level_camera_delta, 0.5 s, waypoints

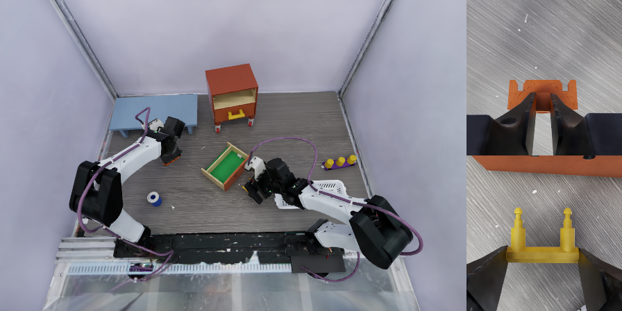R 76 881 376, -60 68 43, 59 0 81, 67. L -263 844 492, -33 83 46, 80 -1 60, 16. Camera 929, -1 86 51, 100 1 0

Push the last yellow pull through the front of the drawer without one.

R485490527503506503459 L569493487473491475484
